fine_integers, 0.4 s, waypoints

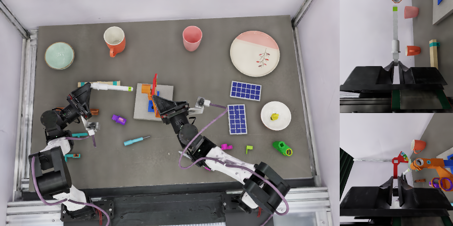R 356 17 261, 94 35 -3, -1 -5 -100, 12. L 435 265 182, 61 -80 0, 1 1 -100, 13. Camera -14 -11 1441, 26 -1 -97, -5 -100 0
35551,1662,26052,-14041,9310,-9604,1239,43482,26546,18218,-6105,18454,-18391,1257

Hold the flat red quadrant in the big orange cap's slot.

35692,3223,26310,-13313,9011,-9349,0,43869,25393,17859,-5980,18190,-18292,0
